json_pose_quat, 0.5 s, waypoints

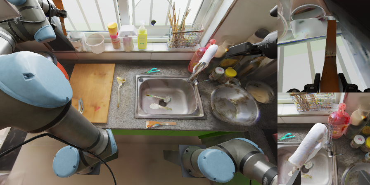R 376 -369 609, 52 1 -85, 0 -100 -1, 88. L 740 476 549, 72 15 -68, 0 98 21, 31. Camera 51 -1 941, 44 2 -90, 2 -100 -2
{"right": {"position": [0.376, -0.369, 0.609], "rotation": [0.003, -0.963, 0.000, -0.270], "gripper": 0.088}, "left": {"position": [0.740, 0.476, 0.549], "rotation": [0.388, 0.041, 0.915, 0.100], "gripper": 0.031}}

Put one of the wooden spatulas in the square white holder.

{"left": {"position": [0.787, 0.491, 0.548], "rotation": [0.402, -0.113, 0.908, 0.024], "gripper": 0.000}}
